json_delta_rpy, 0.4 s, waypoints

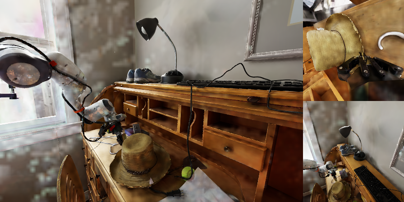R 684 -115 38, -1 -66 -75, 24 73 -65, 5. Camera 239 -661 458, 77 61 -18, 62 -78 1

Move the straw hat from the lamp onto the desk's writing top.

{"arm": {"position": {"x": -0.1, "y": 0.5, "z": 0.0}, "rotation": {"roll": 0.1, "pitch": 0.0, "yaw": -0.1}, "grip": 0.30}}
